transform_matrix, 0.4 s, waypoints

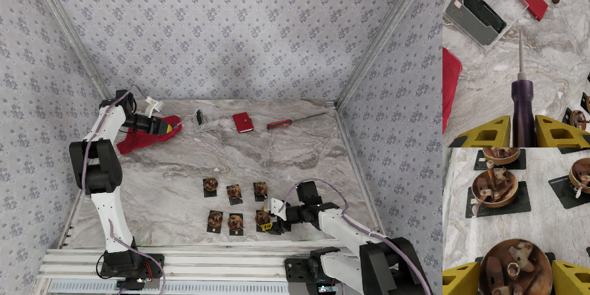R 160 -141 36, 5 79 -61, 100 -9 -3, 53. L 476 235 137, 23 -76 -61, -57 -61 55, 17. Camera -82 12 868, 54 1 -84, 3 -100 1
right matrix: 0.084 0.995 0.054 0.160 0.604 -0.094 0.791 -0.141 0.792 -0.034 -0.609 0.036; gripper: 0.053
left matrix: 0.789 -0.570 0.230 0.476 -0.219 -0.610 -0.762 0.235 0.574 0.551 -0.606 0.137; gripper: 0.017

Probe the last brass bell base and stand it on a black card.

right matrix: 0.102 0.994 0.051 0.160 0.609 -0.103 0.786 -0.143 0.786 -0.049 -0.616 0.033; gripper: 0.039
left matrix: 0.442 -0.800 0.406 0.534 -0.449 -0.589 -0.672 0.343 0.777 0.115 -0.619 0.097; gripper: 0.000
